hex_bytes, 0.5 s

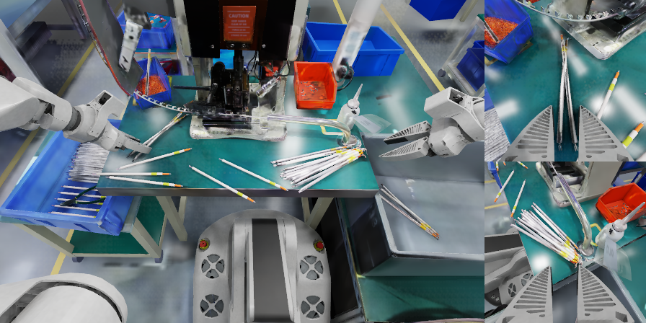R 386 550 444, -43 84 33, 44 -12 89, 46. L -313 642 530, 31 87 39, 79 -1 -61, 45. Camera 660, 0 81 59, 100 0 0

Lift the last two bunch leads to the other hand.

8008008008008008009C97FD8047F97FD7E47FDFFF
